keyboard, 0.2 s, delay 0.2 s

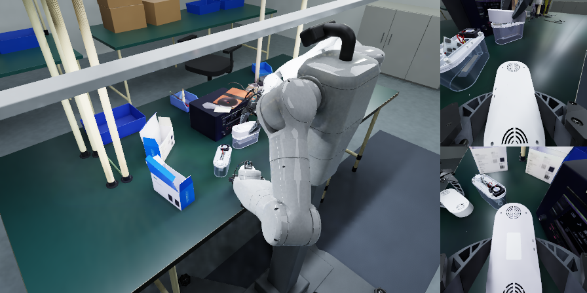R 135 781 1164, -55 75 -36, -55 0 83, 70. L 119 851 874, 7 64 76, 100 0 -10, 70. Camera 867, 0 61 79, 100 0 0

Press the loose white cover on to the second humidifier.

R> f4 i1 l1 x14 L> r1 w1 x14
